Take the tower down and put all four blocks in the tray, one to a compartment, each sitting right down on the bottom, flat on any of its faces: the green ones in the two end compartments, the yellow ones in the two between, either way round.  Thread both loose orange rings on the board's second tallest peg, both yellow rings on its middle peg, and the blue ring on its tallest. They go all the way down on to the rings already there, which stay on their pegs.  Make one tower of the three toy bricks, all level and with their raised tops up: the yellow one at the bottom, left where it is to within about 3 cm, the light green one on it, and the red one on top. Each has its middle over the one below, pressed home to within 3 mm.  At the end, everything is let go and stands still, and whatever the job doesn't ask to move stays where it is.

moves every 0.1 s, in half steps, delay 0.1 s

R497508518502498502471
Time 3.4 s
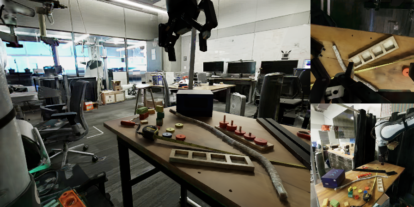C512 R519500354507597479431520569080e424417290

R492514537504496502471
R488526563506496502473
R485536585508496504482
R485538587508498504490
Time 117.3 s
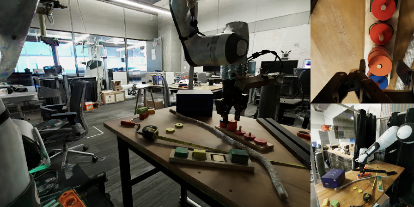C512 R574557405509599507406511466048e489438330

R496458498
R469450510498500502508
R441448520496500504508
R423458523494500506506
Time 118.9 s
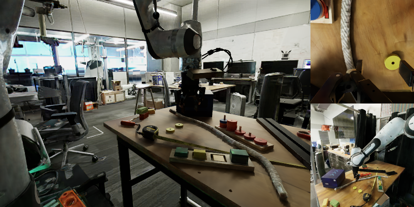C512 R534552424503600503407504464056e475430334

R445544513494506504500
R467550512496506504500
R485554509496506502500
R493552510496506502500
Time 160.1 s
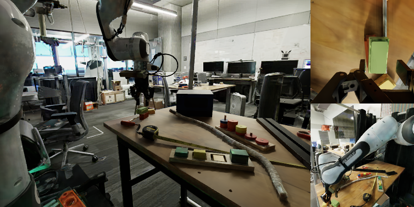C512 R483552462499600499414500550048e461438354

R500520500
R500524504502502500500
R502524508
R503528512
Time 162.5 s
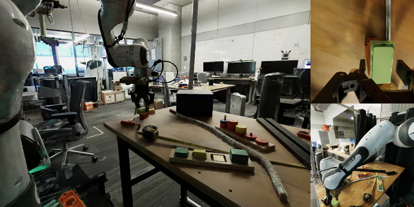C512 R483559462499600500414499551048e462440356

hold
R500498498500500500460
R500498498500500500460
R500500498500500500460
R500500498500500500464
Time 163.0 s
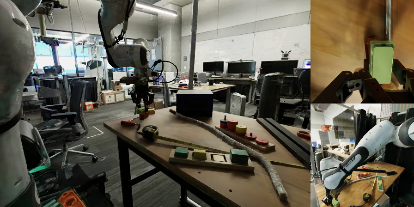C512 R483559462499600500414499551032e462440356

R500500496500500500469
R500500496500500500469
R498500496500500500469
R500500496
R500500496
R500500496
R500500496
R500484498500504500490
R500470500500508500490
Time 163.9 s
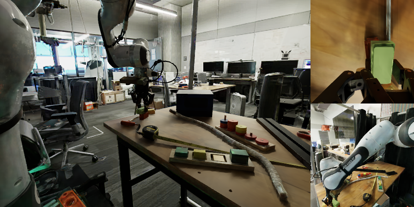C512 R483559462499600500414499551032e462440356

R507462516500524500490
R512458529498536500490
R517464545500546500490
R517474557500550502490
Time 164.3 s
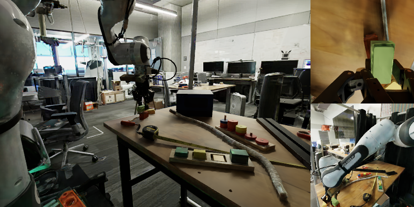C512 R485554464501600500423501564032e462441357

R518488565500552502490
R516500571500552504490
R517508575500552506490
R517512577500552506490
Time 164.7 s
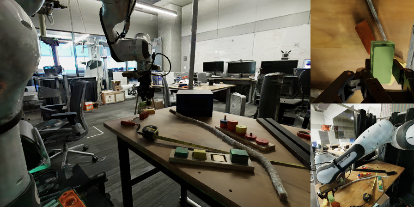C512 R488552471502600500442501581032e461445361

R517516575500552506490
R516518571502548506490
R510516562502538506490
R505522548502530506490
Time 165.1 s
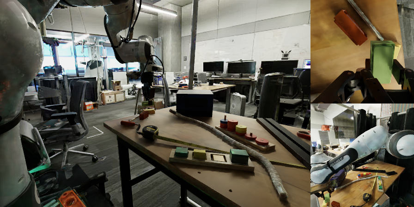C512 R491554479502600500463501593032e461452366

R500524536500524506490
R500524528500520506490
R497522524500518506490
R497518520502516504490
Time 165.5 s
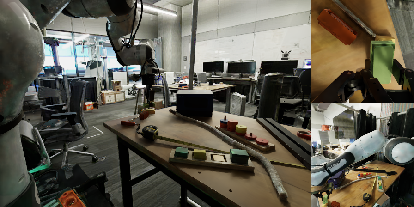C512 R492557481502600499473501596032e462457369

R497518518502512504490
R495518516502506506490
R495514516502504506490
R497510516502502506490
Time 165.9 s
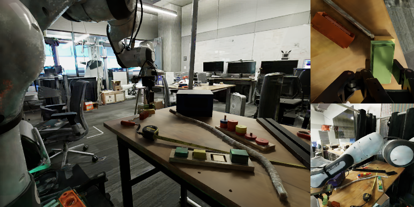C512 R492559481502600499477502597032e461459370

R497506516502502506490
R497504516504502506490
R495502516502502506490
R495502514
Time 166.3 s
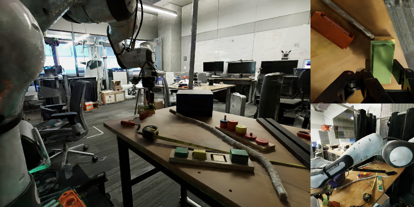C512 R492560482501600499478501597032e462460371

R497502512
R498502508
hold
hold
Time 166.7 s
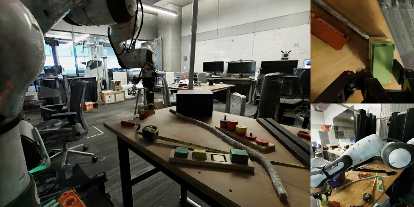C512 R492560484500600500479500598032e462461371

hold
hold
hold
hold
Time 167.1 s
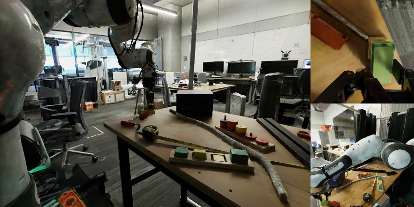C512 R492560484499600500478500598032e462462372

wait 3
R500506496
R500512496
R500512496
R500510496
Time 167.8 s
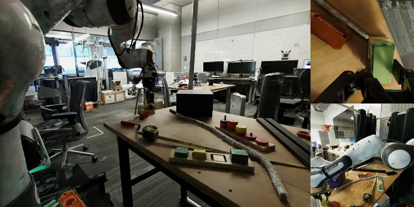C512 R492561484499600499478500598032e462462372

R500508498
R500504498
R500504498
R500504498
R500504498
R500504498
R500504498
R500504498
hold
R500508498
R498514498
R498522496
R498528494
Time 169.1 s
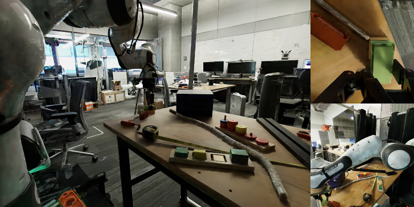C512 R492561483499600499478500598032e462462372

R498534494
R498528494
R498534494
R498540492
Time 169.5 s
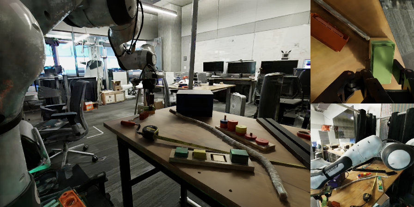C512 R492562483500600500478500598032e462462372

R497546490
R497548490
R497548490
R497548490
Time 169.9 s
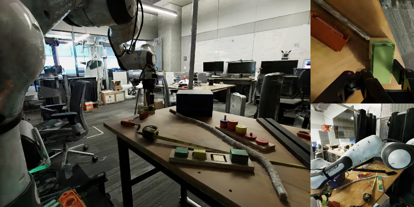C512 R492562483500600501478499598032e462461371

R497548490
R497548490
R497548490
R497548490
R497548490
R497548490
R498526494
R498504498
R498504498498500500516
R498504498498500500516
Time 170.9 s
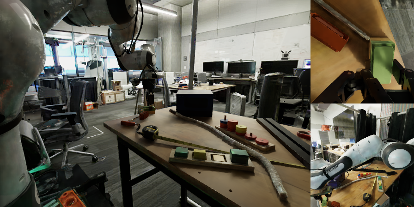C512 R492562483500600501478499598032e462461371

R498504498498500500516
R500502500500500500509
R500498504
R500496504
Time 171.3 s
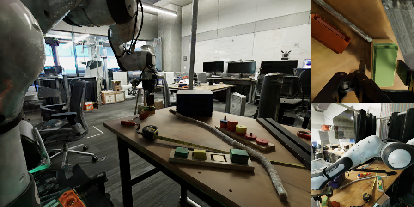C512 R492563483500600500478500598048e462461371

R500496504
R500496504
R500496504
R500496504
R500496504
R500496502
R500478502
R500462502
R498450492497508510500
R495446478493516520500
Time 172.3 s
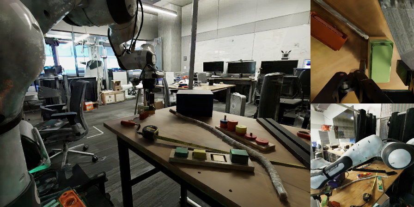C512 R492560484500600502478498598048e462460371

R493454458490526533533
R495464446490532541533
R494476438493536545530
R492482432493538547522
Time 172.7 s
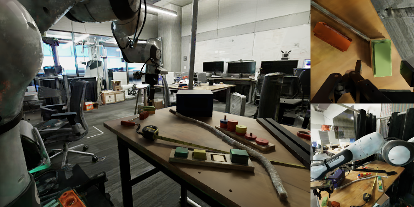C512 R492554480483599501490497599066e466458368

R486486427493540549514
R479486423495540548506
R475486421497538548500
R473486419497538546500
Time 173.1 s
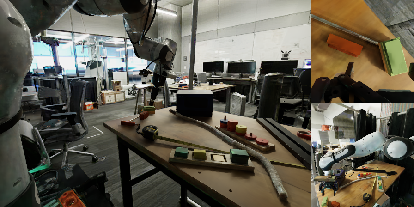C512 R492554473461592507509497600080e473455363

R473488421501536546500
R476490427502534540500
R478494441504526530500
R477500451506522526500
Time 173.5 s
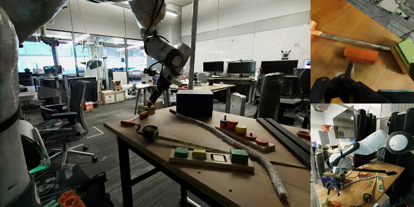C512 R492553465444582516527499596080e478451357

R474504460505518522500
R472506466505518522500
R476506467505516520500
R480502473505512514500
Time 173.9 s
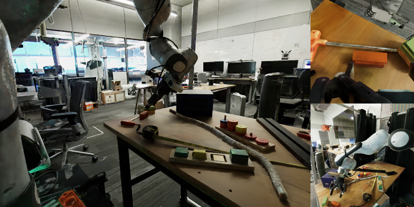C512 R489555462437574524535500593080e480448353

R483504479503508510500
R483504485502506506500
R483504489502506504500
R485502489
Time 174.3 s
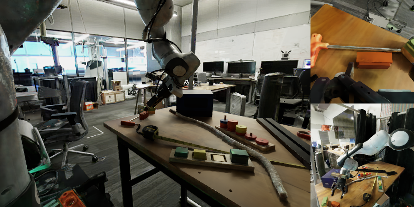C512 R489557461436571527539500592080e481448352

R487498489
R489496487
R491492489
R491492489
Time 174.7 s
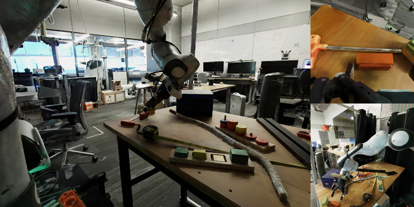C512 R488557461436571528540500592080e481448352

R493492488
R495494490
R498498494
hold
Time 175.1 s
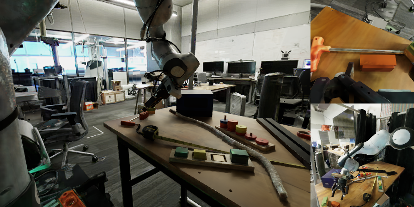C512 R487556459435571528540500592080e481446351

hold
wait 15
R496516506
R490528509
R490528509
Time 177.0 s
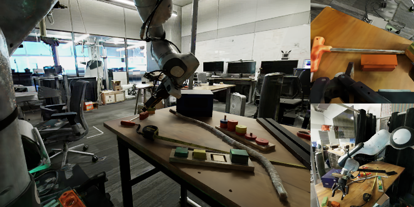C512 R487557459435571529540500592080e481447351

R487530509
R487526509
R489524509
R489522509
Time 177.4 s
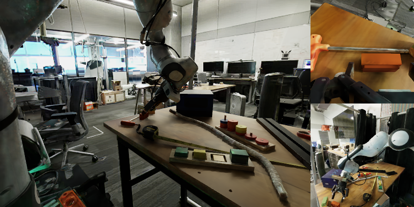C512 R485562460435571528540500592080e482448352

R490520509
R490520509
R490518507
R490516507
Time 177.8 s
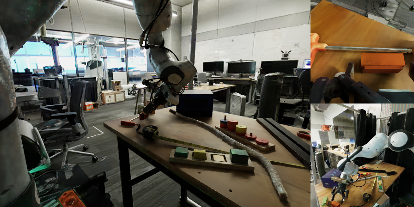C512 R484564460435571528540500592080e482450353

R492510504
R494506504
R496502504
R496500504
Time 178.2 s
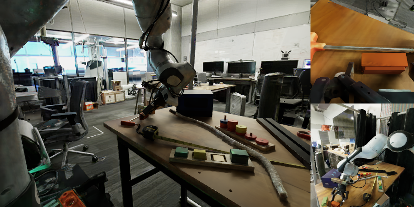C512 R484566461435571528540500592080e482451354

R496500504
R496500504
R498502502
hold
hold
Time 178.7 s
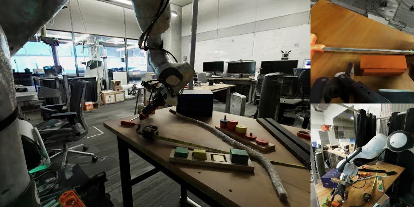C512 R483566461435571528540500592080e482451354

hold
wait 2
R502500498498498500460
R502500498498498500460
R500500498498498500460
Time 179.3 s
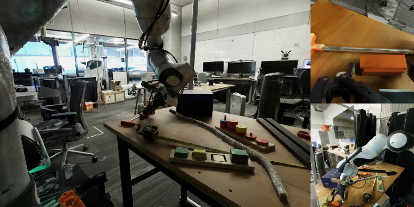C512 R484566461436571529540499592069e482451354

R498500498498498502460
R496500496498498502460
R496500496498498502460
R498500494498498502460
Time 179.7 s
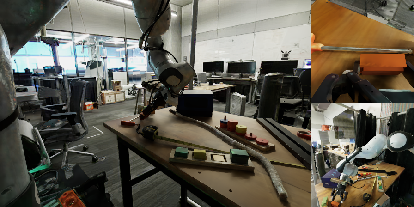C512 R484566462435571529540499592064e482451354

R498500496
hold
hold
hold
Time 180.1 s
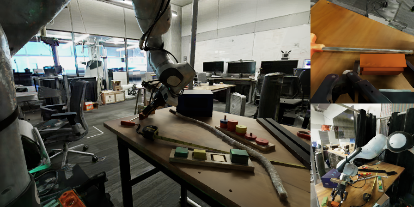C512 R483566461435570528539500592064e482451354

R500482498
R500466498
R502454498498498498490
R502448496498498496490
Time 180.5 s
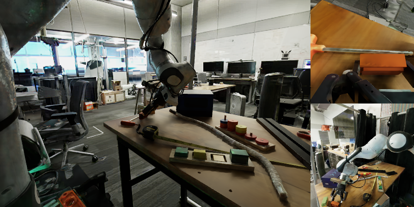C512 R483564462434570527538500592064e482451354

R502450496495486486490
R502456496493474478490
R502462500490466473490
R502466508490462469490
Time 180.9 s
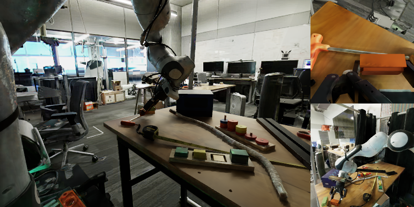C512 R484559461437575518527500596064e480450355

R505470512492462468490
R507474516494462468490
R509480517496462468490
R511484519498460470490
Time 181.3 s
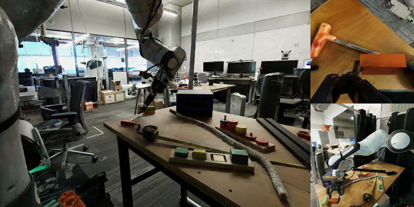C512 R484555462448585503506500600064e475450358

R511488521502460470490
R511490523504458472490
R511490523506454472490
R511488523508454471490
